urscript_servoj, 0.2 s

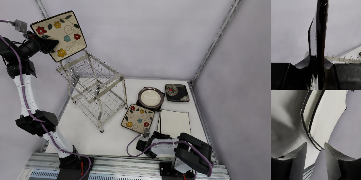R joints 67 88 29 -45 59 14, 178 -259 44, 74 -45 -49, 43 -24 87, 36. L joints 29 110 135 2 59 -24, 478 404 552, 84 -51 19, -52 -86 1, 13. Camera -99 -57 874, 64 3 -77, 6 -100 1
servoj([1.1630, 1.5287, 0.4996, -0.7809, 1.0344, 0.2474]) # right
rq_move(153) # right
servoj([0.5097, 1.9235, 2.3562, 0.0409, 1.0276, -0.4221]) # left
rq_move(218) # left

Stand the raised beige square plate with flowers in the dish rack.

servoj([1.1414, 1.4935, 0.4646, -0.7373, 1.0439, 0.1736]) # right
servoj([0.4889, 1.9022, 2.2871, 0.0111, 1.0282, -0.3534]) # left
rq_move(255) # left
